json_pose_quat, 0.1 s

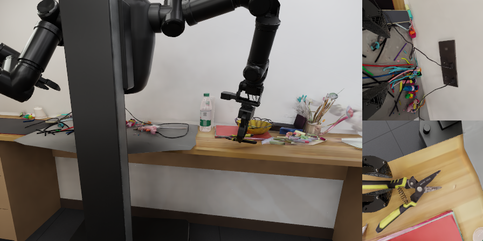R 128 -530 24, 15 9 -98, 90 -43 10, 23. L 273 443 228, 75 -32 -57, -40 -92 0, 92. Camera -917 -317 383, 97 7 -25, 7 -100 0
{"right": {"position": [0.128, -0.530, 0.024], "rotation": [0.001, 0.841, 0.534, 0.089], "gripper": 0.023}, "left": {"position": [0.273, 0.443, 0.228], "rotation": [0.093, 0.868, -0.181, 0.453], "gripper": 0.092}}

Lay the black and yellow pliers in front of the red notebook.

{"right": {"position": [0.126, -0.530, 0.017], "rotation": [-0.003, 0.841, 0.534, 0.091], "gripper": 0.001}}
